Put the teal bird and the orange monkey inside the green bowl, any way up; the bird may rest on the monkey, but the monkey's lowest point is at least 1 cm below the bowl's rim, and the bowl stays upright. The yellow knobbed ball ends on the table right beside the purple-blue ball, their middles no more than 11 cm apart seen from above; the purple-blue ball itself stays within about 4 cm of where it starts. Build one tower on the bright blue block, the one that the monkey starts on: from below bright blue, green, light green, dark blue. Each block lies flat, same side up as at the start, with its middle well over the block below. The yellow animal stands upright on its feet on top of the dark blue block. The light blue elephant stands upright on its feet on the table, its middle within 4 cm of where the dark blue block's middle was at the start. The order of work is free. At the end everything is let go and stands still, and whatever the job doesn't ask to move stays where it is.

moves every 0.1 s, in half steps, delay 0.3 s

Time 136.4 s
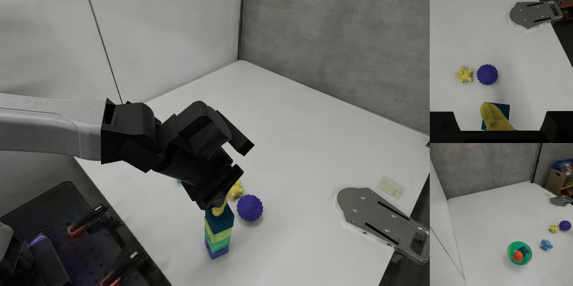C543 R502608322555577533553498415033

R506550502499500508490
R504544501499500508490
R504540501499500508490
R504536501498500508490
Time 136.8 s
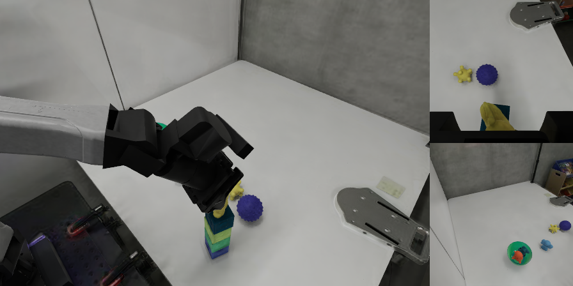C543 R502610322555577533553498415033

R504534501498500508490
R504534501498500508490
R504534501498500508490
R504526501498500506490
R502512501
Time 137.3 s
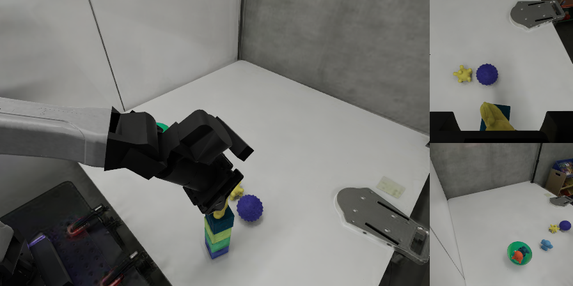C543 R502612322555577533553498415033

hold
hold
hold
hold
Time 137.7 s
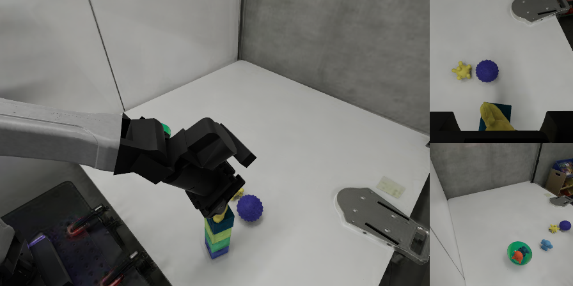C543 R502615322553579532553499415033

R500502500500500500534
R500500500500500500534
R500502500500500500531
R498502499499500502510
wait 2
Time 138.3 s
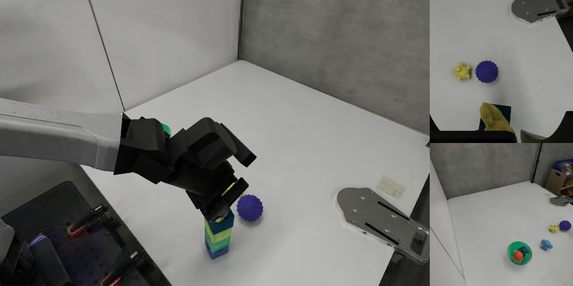C543 R502615322553578532553499415068

hold
hold
R508454501503500490500
R516408501504500480500
R511366497505500477500
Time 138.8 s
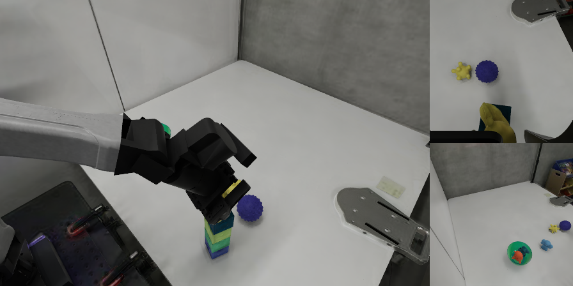C543 R502615322552579532553499415066

R504330495507500473500
R504354495507500473500
R485374483505502477500
R457402472504500489500
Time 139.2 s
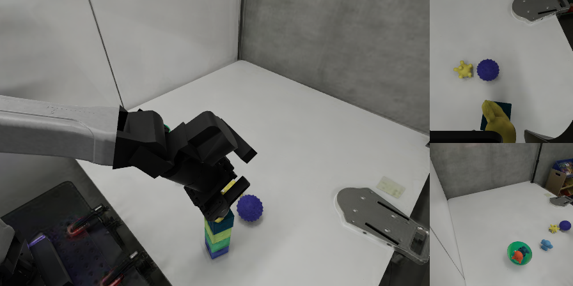C543 R501607322551579532554499416066

R446426466502500494500
R458432474504500489500
R464446480504498489500
R465464485502498492500
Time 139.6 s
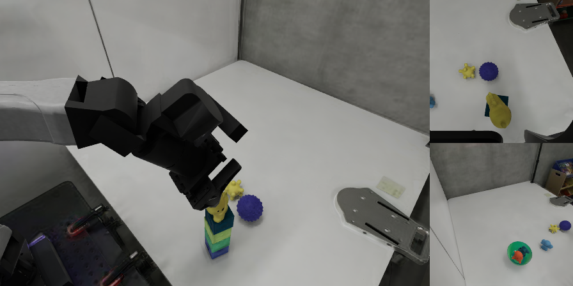C543 R495596318553579531553499415066

R476486490503498499500
R487498496
R494500500502498501500
R496504501501500503500
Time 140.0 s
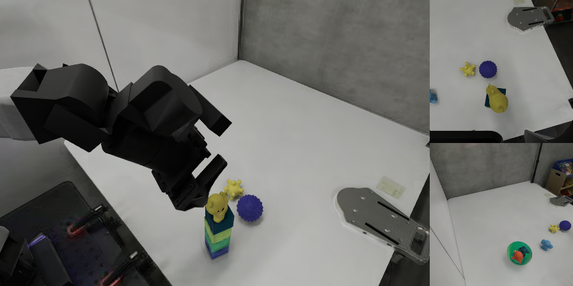C543 R491592315555577532553497415066

R500504500
R502510501501500503500
R502512501
R500508500
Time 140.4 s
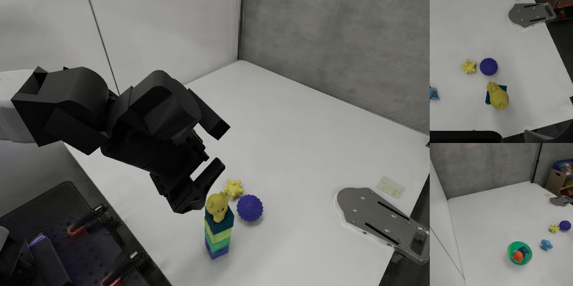C543 R491593315554578532553498415066

hold
hold
hold
hold
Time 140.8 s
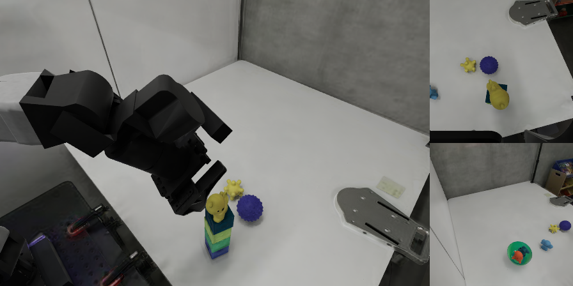C543 R491594315553579532553498415066

hold
hold
hold
hold
hold
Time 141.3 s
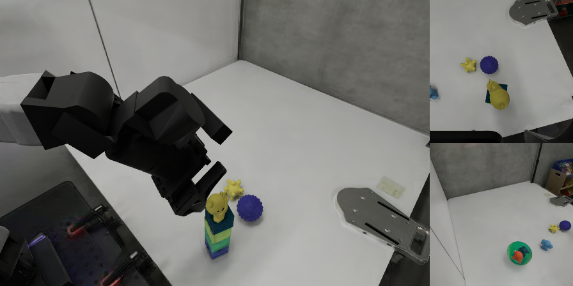C543 R491595315553579532553499415066

hold
hold
hold
hold
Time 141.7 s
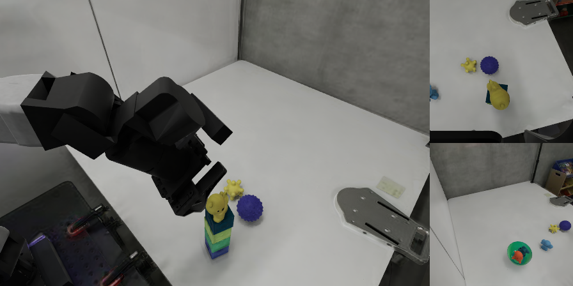C543 R491595315553579532553499415066

done
